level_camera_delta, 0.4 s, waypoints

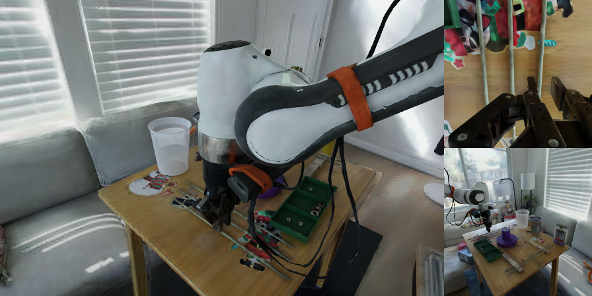R 7 394 397, 0 100 1, -67 1 -74, 23. Camera 424, 1 48 88, 100 -2 0

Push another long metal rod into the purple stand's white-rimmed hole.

R501517500500500500501
